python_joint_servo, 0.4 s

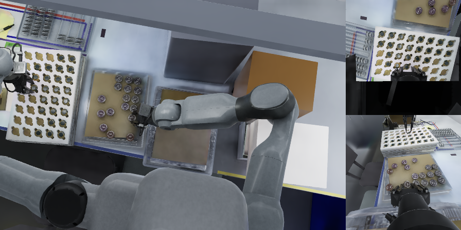R joints 18 81 -95 97 80 -24 7, 301 205 47, 0 53 -85, 100 1 0, 31. L joints 146 9 -82 -71 -11 2 57, 341 631 82, 0 -1 -100, -96 -26 1, 39. Camera 114 -4 1320, 18 4 -98, 19 -98 0
right.servo_j([0.312, 1.414, -1.656, 1.686, 1.403, -0.418, 0.125])
right.gripper.move(0.031)
left.servo_j([2.549, 0.158, -1.423, -1.247, -0.193, 0.029, 0.991])
left.gripper.move(0.039)

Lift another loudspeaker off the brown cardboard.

right.servo_j([0.345, 1.397, -1.628, 1.721, 1.442, -0.444, 0.119])
right.gripper.move(0.000)
left.servo_j([2.486, 0.086, -1.453, -1.314, -0.162, 0.042, 1.050])
left.gripper.move(0.046)
